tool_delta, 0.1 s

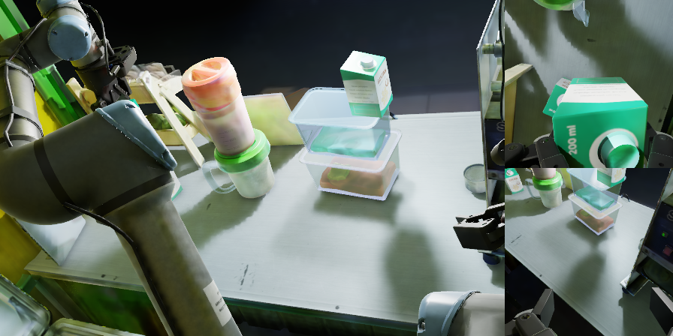R 142 509 461, -25 62 74, 95 0 32, 88. L -496 558 1010, 0 100 0, -16 0 -99, 64. Camera 866, -20 60 77, 95 32 0

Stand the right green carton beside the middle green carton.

R500500500500500500499 L611549462500499509460
